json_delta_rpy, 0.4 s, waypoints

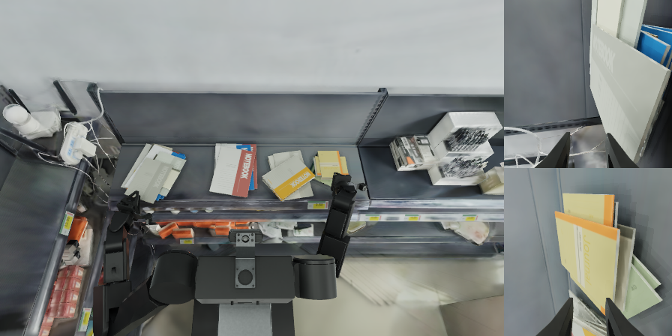R 477 -406 78, 83 2 -55, -55 3 -83, 26. L 373 451 98, 96 -20 -18, -17 7 -98, 29. Camera -149 4 1238, 50 -3 -87, -1 -100 3

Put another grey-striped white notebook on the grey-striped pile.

{"right": {"position": {"x": -21.7, "y": -1.6, "z": 6.9}, "rotation": {"roll": -1.3, "pitch": 0.1, "yaw": 0.3}}, "left": {"position": {"x": -25.1, "y": 15.5, "z": -41.7}, "rotation": {"roll": -2.8, "pitch": -10.0, "yaw": 1.9}, "grip": 0.30}}
